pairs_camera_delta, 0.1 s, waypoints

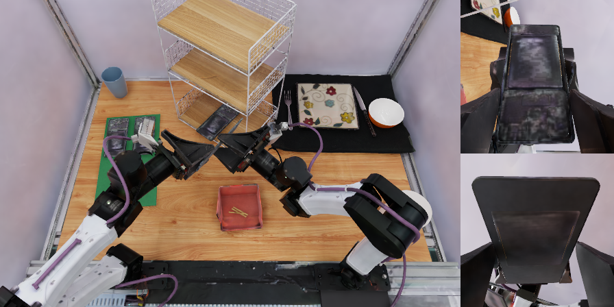R -24 -25 805, -77 -64 5, -22 33 92, 87. L -61 -3 785, 71 -58 41, 25 -34 -91, 75. Camera 971, -2 -51 -86

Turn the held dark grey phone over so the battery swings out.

R: position x=+0 y=+0 z=+1 rotation rx=-0.1 ry=-0.1 rz=-0.3 grip=+1 | L: position x=+1 y=+2 z=+1 rotation rx=+0.2 ry=-0.2 rz=-0.6 grip=-40
